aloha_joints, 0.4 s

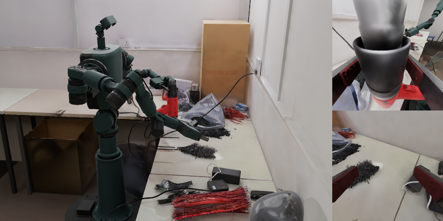R joints -3 49 127 100 -46 -34 -37, 532 -236 184, 71 49 -51, 56 -83 -3, 86. L joints -55 -41 110 -156 -20 21 -3, 350 254 267, 62 -77 -17, -78 -63 -2, 58. Camera 519 -1713 847, -10 93 -34, 99 10 0
[-0.969, -0.724, 1.917, -2.715, -0.343, 0.366, -0.050, 0.67, -0.060, 0.860, 2.216, 1.751, -0.794, -0.597, -0.643, 1.00]

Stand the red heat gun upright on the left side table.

[-0.060, -0.427, 0.849, -2.550, -0.625, -0.212, -0.216, 0.21, -0.045, 0.863, 2.247, 1.513, -0.633, -0.387, -0.624, 1.00]
